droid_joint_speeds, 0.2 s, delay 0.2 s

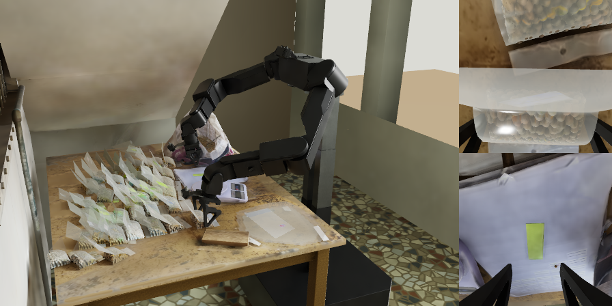R joints -64 24 88 -81 -97 -67 70, 445 -134 83, -19 4 -98, -19 -98 0, 48. L joints 46 -33 -65 69 67 34 -56, 537 272 19, 29 1 -96, 6 -100 1, 100. Camera 940 1689 808, -32 -88 -34, -94 34 0

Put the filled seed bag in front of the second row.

[0.00, 0.00, 0.00, 0.00, 0.00, 0.00, 0.00, 0.50, 0.06, -0.18, 0.01, 0.52, -0.05, 0.31, -0.28, 0.00]
